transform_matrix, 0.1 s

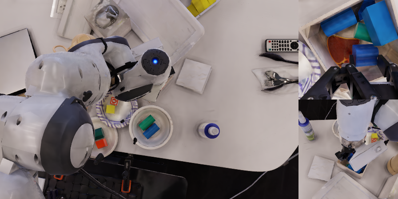R 493 -144 53, 0 0 -100, 55 -83 0, 45. Camera 338 -153 1177, 8 1 -100, 17 -98 0
matrix: 0.832 0.554 -0.004 0.493 0.554 -0.833 -0.002 -0.144 -0.005 0.000 -1.000 0.053; gripper: 0.045

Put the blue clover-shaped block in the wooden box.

matrix: 0.832 0.554 -0.004 0.491 0.554 -0.832 -0.002 -0.143 -0.005 -0.001 -1.000 0.055; gripper: 0.054
